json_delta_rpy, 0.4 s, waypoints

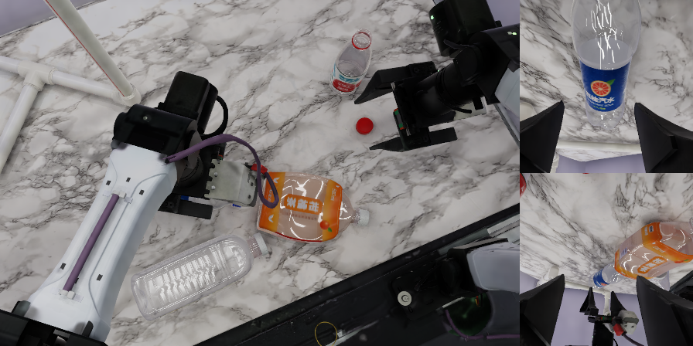R 281 -265 135, 16 30 -94, -98 15 -12, 74. L 339 65 88, 1 -1 -100, -83 55 -2, 74. Camera 135 -3 777, 22 -10 -97, -41 -91 0

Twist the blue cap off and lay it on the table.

{"right": {"position": {"x": -0.4, "y": 0.2, "z": 0.0}, "rotation": {"roll": 0.1, "pitch": 0.1, "yaw": 0.0}}, "left": {"position": {"x": -5.5, "y": 4.6, "z": -53.0}, "rotation": {"roll": 1.0, "pitch": 0.9, "yaw": 0.3}, "grip": 0.83}}
